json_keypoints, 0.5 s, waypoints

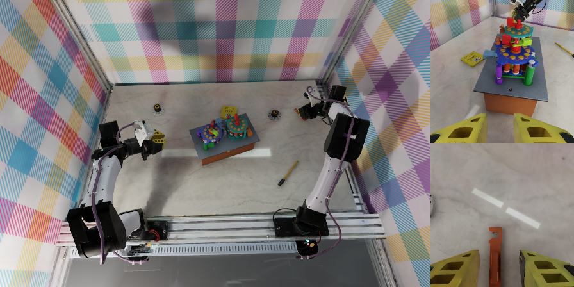R 541 -417 45, 62 35 -70, 50 -86 2, 32. L 288 209 212, 44 -84 -31, -88 -47 1, 20. Camera -162 21 959, 49 -1 -87, -2 -100 -1
{"right": {"points": [465.8, -458.8, 129.2, 527.7, -394.5, 44.9, 553.8, -439.1, 45.9]}, "left": {"points": [234.4, 310.3, 248.8, 270.1, 200.0, 212.0, 305.1, 218.5, 211.8]}}

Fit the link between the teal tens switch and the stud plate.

{"right": {"points": [460.8, -456.3, 106.2, 523.4, -394.8, 21.2, 546.2, -434.5, 21.6]}, "left": {"points": [235.1, 310.9, 248.2, 270.8, 200.6, 211.4, 305.5, 218.8, 211.4]}}
